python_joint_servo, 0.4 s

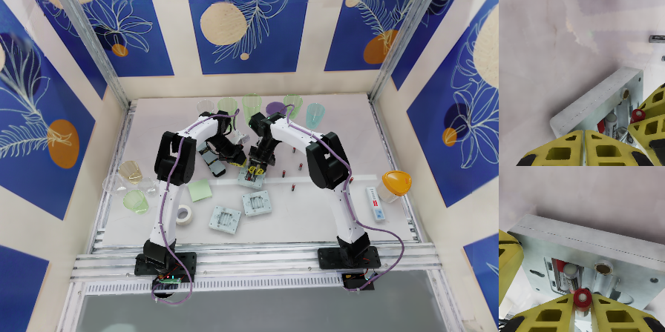R joints 33 132 107 -66 -26 46, 327 -2 49, -26 36 -90, -25 -92 -29, 9. L joints -21 136 106 -64 42 13, 366 42 39, -29 -59 -75, -42 -63 66, 0. Camera -203 24 971, 52 -1 -86, -3 -100 -1
right.servo_j([0.581, 2.300, 1.873, -1.157, -0.450, 0.804])
right.gripper.move(0.009)
left.servo_j([-0.370, 2.377, 1.851, -1.116, 0.728, 0.230])
left.gripper.move(0.000)

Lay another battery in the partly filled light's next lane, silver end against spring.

right.servo_j([0.588, 2.302, 1.852, -1.136, -0.453, 0.810])
right.gripper.move(0.000)
left.servo_j([-0.369, 2.388, 1.850, -1.116, 0.702, 0.229])
